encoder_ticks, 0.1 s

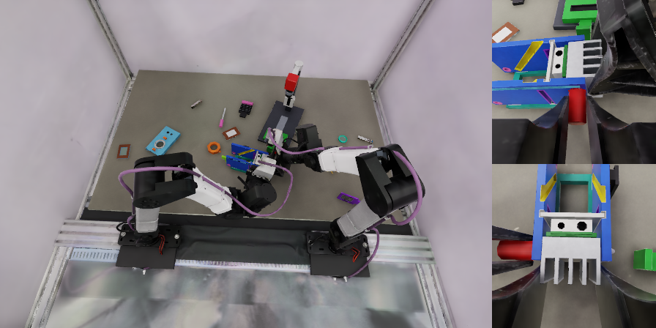R joints 24 89 36 7 -41 -33, 268 -77 52, 19 82 -54, 96 -26 -5, 50. L joints -77 109 44 33 -61 -22, 225 -45 64, 94 -21 -26, -25 -96 -10, 19. Camera -192 -1 869, 49 1 -87, 4 -100 2
2322,3063,2457,2124,1578,1673,50,1169,3291,2553,2420,1355,1795,19

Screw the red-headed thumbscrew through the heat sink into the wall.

2320,3065,2458,2121,1568,1663,35,1169,3288,2563,2401,1356,1807,14
